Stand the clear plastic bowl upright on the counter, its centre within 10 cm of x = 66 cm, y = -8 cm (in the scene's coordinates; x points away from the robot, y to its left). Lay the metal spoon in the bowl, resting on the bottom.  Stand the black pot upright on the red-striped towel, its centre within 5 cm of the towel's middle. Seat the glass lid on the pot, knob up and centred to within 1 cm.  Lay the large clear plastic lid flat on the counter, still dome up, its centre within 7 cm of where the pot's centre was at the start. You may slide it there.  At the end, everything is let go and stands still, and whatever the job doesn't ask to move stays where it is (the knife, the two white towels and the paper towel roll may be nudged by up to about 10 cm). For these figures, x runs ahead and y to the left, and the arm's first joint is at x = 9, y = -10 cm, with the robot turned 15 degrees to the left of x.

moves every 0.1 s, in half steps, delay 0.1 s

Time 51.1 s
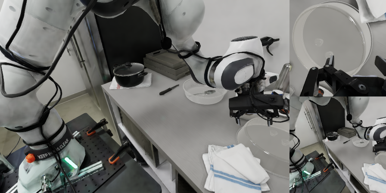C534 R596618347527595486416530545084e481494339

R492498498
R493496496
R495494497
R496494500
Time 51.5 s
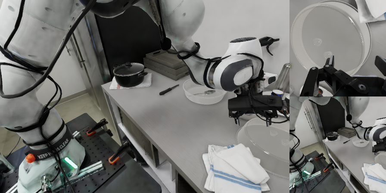C534 R595619347527595486416530545084e481494339

R497496501
hold
hold
hold
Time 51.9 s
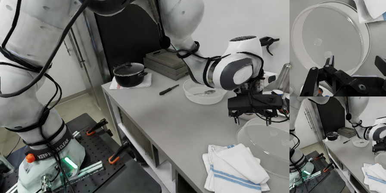C534 R594618347527595486416530545084e481493339

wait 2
R497522501
R496542500
R496556500
R502562501
R506556501
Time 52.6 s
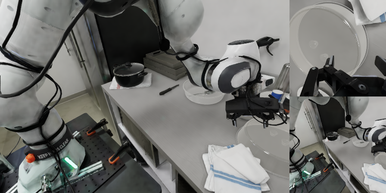C534 R592623347526596487415529545084e481494339

R512546500
R514538499
R517532498
R498534499
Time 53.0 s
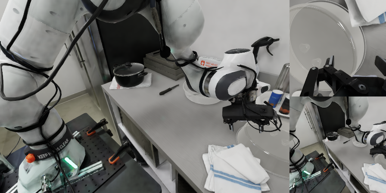C534 R591628347525596487415528545084e483497339

R478538501
R459542506
R440546511
R422546519495502504500
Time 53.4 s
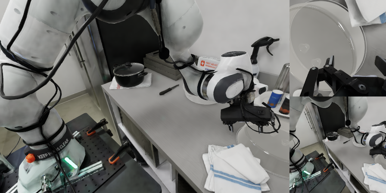C534 R591628348530595488416532544084e482496340

R407546525496504507500
R398548529497504510500
R395548529497504510500
R394548526497504510500
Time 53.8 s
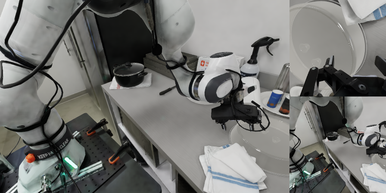C534 R583629352531594488416533544084e479493344

R394548526497504510500
R395548525497504510500
R397548526497504510500
R398548524497504510500
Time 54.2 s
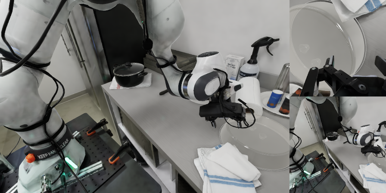C534 R574629357531594488416533544084e475489348

R400548525497504510500
R411548518495504509500
R424548511495504509500
R441548503495504509500
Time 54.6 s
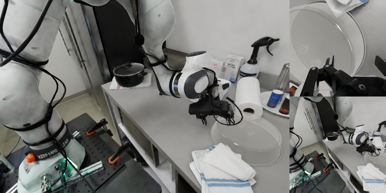C534 R566629361530595488416532544084e472486351

R451548497495504509500
R460548493496504507500
R463548492496504507500
R465548493496504507500
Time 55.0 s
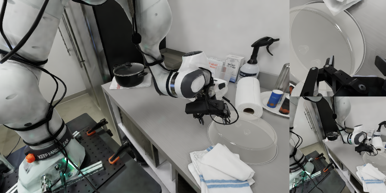C534 R565629362530595488416532544084e471485352

R465548493495504509500
R465548493495504509500
R465548493495504509500
R471514495495504509500
R478480494495504509500
R489444496495506509500
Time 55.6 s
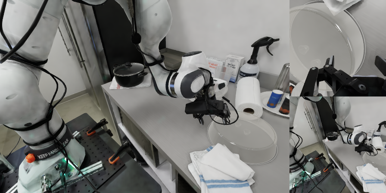C534 R564628361530595488416532544084e470484351

R502406497496506507500
R538400487502518501500
R562408473508530498500
R594442453517552491500
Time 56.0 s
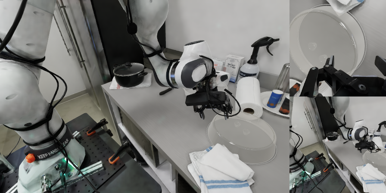C534 R567616360529595486419532549084e467480349

R622474441521570487500
R633496438525584485500
R640512442526590483500
R641520448527592481500
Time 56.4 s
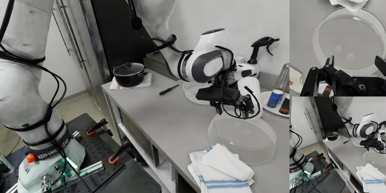C534 R581610350531594488446529579084e470482346

R641522452525592480500
R643520453526592478500
R644518454526592478500
R648516452526590478500
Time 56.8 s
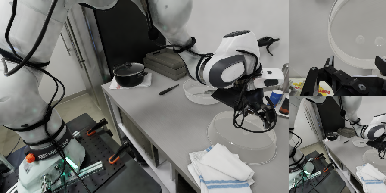C534 R598611341535593485491519598084e477492347

R651518451525588480500
R640536459522576483500
R628554468519564483500
R595588488514546487500
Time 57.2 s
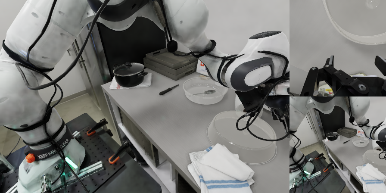C534 R615612332537591482533506594084e485505346

R568612502509532492500
R545616514505518496500
R533606519502508497500
R514574527
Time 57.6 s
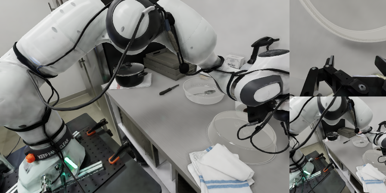C534 R620625330537591480545501589084e489518345

R502546532
R485522538
R469508542501502498500
R441504549504504505500
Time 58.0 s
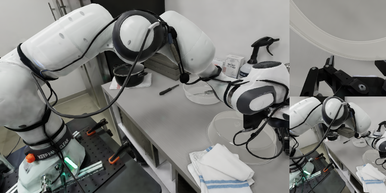C534 R619633332538590480546500589084e490523347

R417500551506506513500
R396494555511506518500
R380492560514506524500
R360492569516508528500
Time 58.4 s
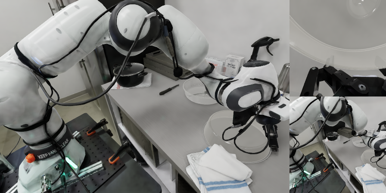C534 R609634338532593482548500588084e487517351

R346492577519508532500
R335492585519508534500
R329490591521510535500
R332490590520510533500
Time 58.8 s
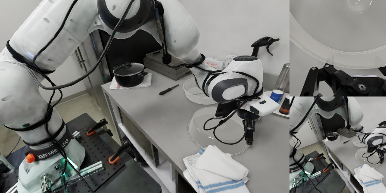C534 R590634349519598489551500586084e482505354

R338488588518510529500
R342488584514508520500
R348488583509508512500
R351488582505510507500
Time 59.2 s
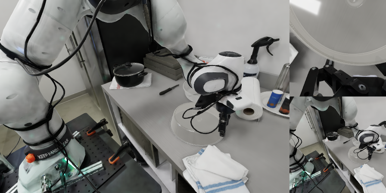C534 R569634361507600495554500584084e475495357

R355488582503510502500
R358488582502512501500
R362488577503512499500
R367486573501514498500
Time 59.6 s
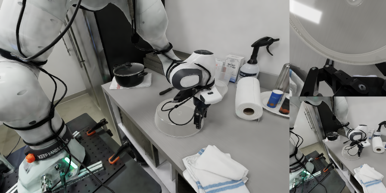C534 R548635374505600496556501583084e466487362

R372486569501516498500
R374486570501518498500
R377486572501520498500
R379484573501522498500
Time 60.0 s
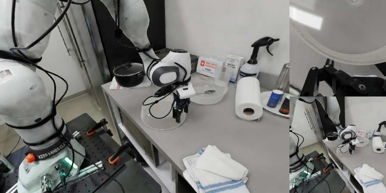C534 R531635384505600495561501579084e457482367

R382484575501524498500
R389486576502526497500
R394486579502526497500
R406486577502522497500
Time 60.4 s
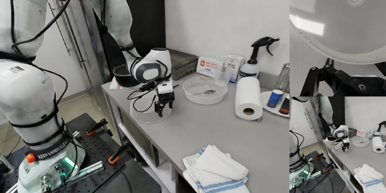C534 R510634398504600494569501572084e446478373

R418488577502518497500
R435488571502516497500
R446488568502514497500
R458488561501514498500
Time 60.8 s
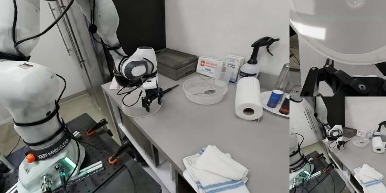C534 R496634409504600494573501568084e437477377

R463490555501512498500
R469492549500510500500
R473492547500510500500
R484494535500508500500
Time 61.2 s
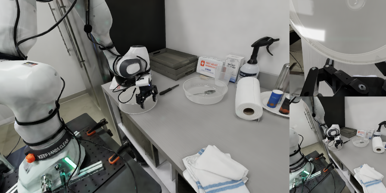C534 R491633415506600494575499566084e432477379

R497494526499506502500
R506494517499506502500
R511494513499506502500
R511494513
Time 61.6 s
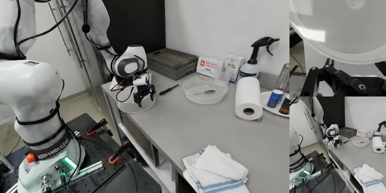C534 R488633417506600494576499565084e430477379

R510496515
R507496516
R505500512
R503504506
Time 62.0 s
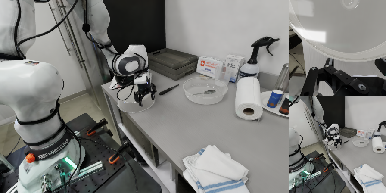C534 R489632418505600494577500563084e430477380

R503506502
R504508498
R502506497
hold
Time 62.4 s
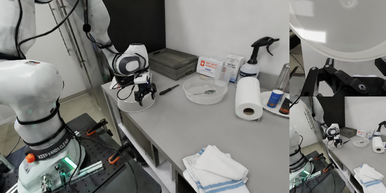C534 R489633419505600494578500563084e430478380

hold
hold
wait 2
R504474498
R507450492
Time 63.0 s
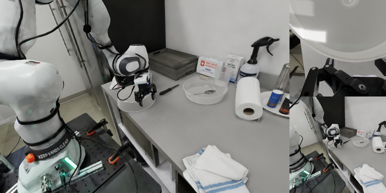C534 R490633418505600493578500563084e429477380

R513410486502500501461
R509376480501498503461
R525368473502494504464
R538376467504490505474
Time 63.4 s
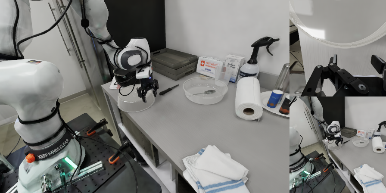C534 R496620418507600493577498563062e428473375

R575416463507480504483
R608452461507470504492
R642484462510456503500
R666500469511448502500
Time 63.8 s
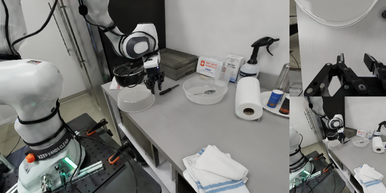C534 R510609413508600499571496571045e433468367

R679512479513442501500
R685520485512438500500
R682524490512438500500
R680526493513438501500
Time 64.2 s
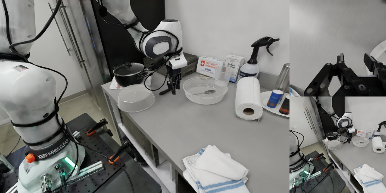C534 R533609409508599506552490585045e445473366

R665526499511446502500
R652524501511452502500
R630522504509462501500
R613520508509468501500
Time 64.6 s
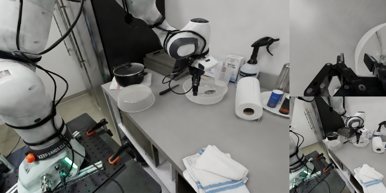C534 R557611406506599513530486594045e460482364

R588518507506476501500
R571516509506482501500
R546514508503488502500
R527512509503490502500
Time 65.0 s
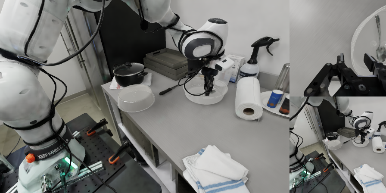C534 R571612405505599516520484597045e468490363

R512510507503492502500
R507506504503494502500
R503504502503496502500
R503504499
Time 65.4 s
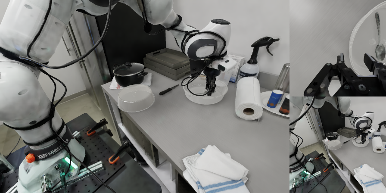C534 R572613406505599516519483597045e470492363

R504504498
R502504497
hold
hold
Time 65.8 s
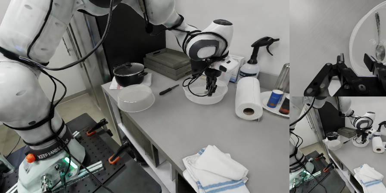C534 R572613406504598518518482597045e471493363

hold
hold
hold
hold
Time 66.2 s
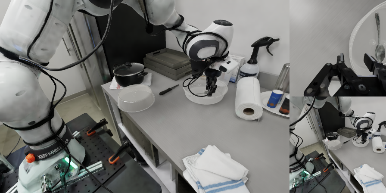C534 R572614406503598518518482597045e471493363

hold
R500522504
R500544507
R501560510
R507568511
R513564510
R516556509
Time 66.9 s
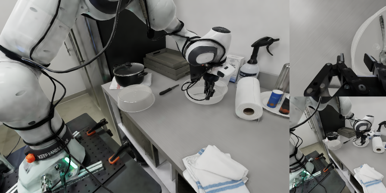C534 R570621407501599517518483597045e472497364

R517542507
R517532507
R516518505501500494460
R514508504501500494460
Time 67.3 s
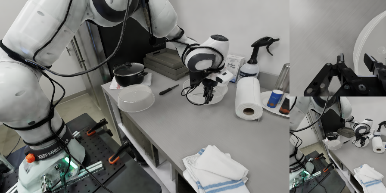C534 R571628408501599517518483597042e474501366

R512502503501500494460
R511500502500500496467
R511500502502500497476
R509502501502500497486
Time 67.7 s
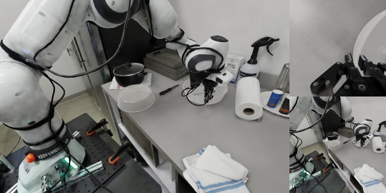C534 R571628409502599517518483597006e475502366

R508504498500500496494
R506506494
R501506494
R500506496
